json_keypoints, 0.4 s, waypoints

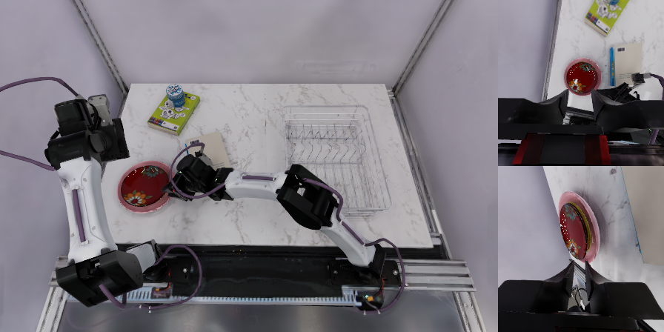R 237 293 77, 36 72 -59, -20 -56 -80, 20. L 261 393 261, 64 14 -75, 21 -98 0, 49. Camera -172 16 928, 51 2 -86, 1 -100 -2
{"right": {"points": [194.0, 206.1, 147.7, 240.6, 304.1, 92.7, 232.7, 281.8, 60.8]}, "left": {"points": [184.1, 376.4, 351.4, 268.3, 359.8, 260.8, 253.7, 427.1, 261.0]}}

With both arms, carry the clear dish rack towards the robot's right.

{"right": {"points": [234.2, 117.9, 182.5, 280.5, 211.8, 120.4, 278.3, 184.5, 90.6]}, "left": {"points": [170.9, 299.4, 336.4, 259.1, 279.6, 250.2, 247.0, 347.8, 250.0]}}
